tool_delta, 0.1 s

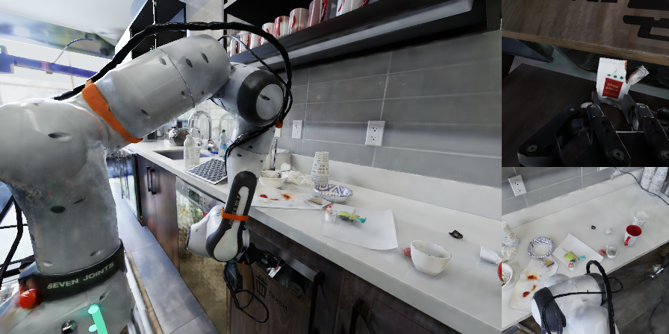R 117 496 660, 88 41 25, -38 27 88, 32. Camera 289, 1 21 98, 100 -3 0

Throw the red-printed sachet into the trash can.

R480525525498488502468
